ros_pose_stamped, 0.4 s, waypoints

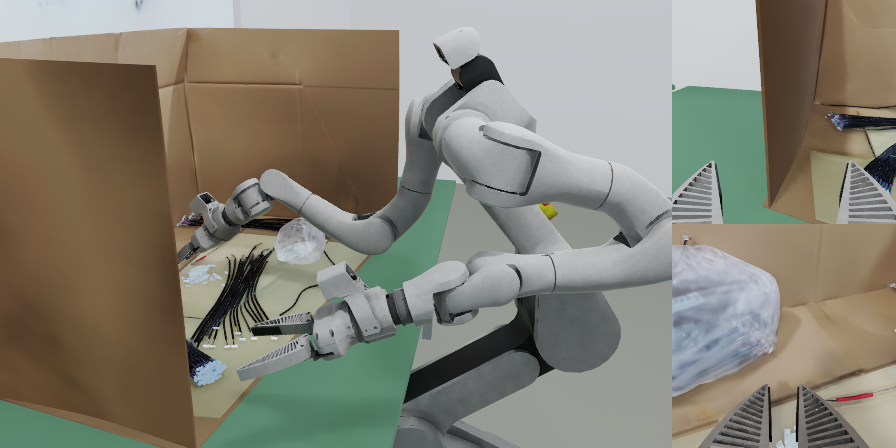R 653 -424 47, 66 -40 -64, -52 -85 0, 26. L 352 258 176, 94 -1 -34, -1 -100 1, 119. Base. Camera 187 1138 718, 3 -94 -34, -100 -3 0
right_pose: {position: {x: 0.6530, y: -0.4239, z: 0.0468}, orientation: {x: 0.871, y: -0.247, z: 0.409, w: 0.115}}
right_gripper: {position: 0.0256}
left_pose: {position: {x: 0.3522, y: 0.2579, z: 0.1760}, orientation: {x: 0.818, y: -0.001, z: 0.576, w: 0.005}}
left_gripper: {position: 0.1188}
base: {forward: 0.0000, left: 0.0000, turn_left: 0.000}

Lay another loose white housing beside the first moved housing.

right_pose: {position: {x: 0.6490, y: -0.3884, z: 0.0392}, orientation: {x: 0.875, y: -0.231, z: 0.411, w: 0.106}}
right_gripper: {position: 0.0280}
left_pose: {position: {x: 0.3521, y: 0.2579, z: 0.1761}, orientation: {x: 0.818, y: -0.001, z: 0.576, w: 0.005}}
